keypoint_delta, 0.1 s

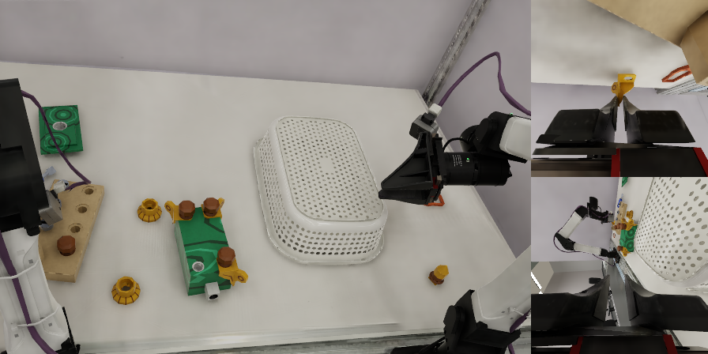R 312 543 543, -96 26 8, 27 94 22, 31. L -366 681 449, -30 94 -18, 42 -4 -91, 11. Camera 731, 14 71 69, 98 -19 0

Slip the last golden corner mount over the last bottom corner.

R500500500500500499500500500 L500464501492502518501499498
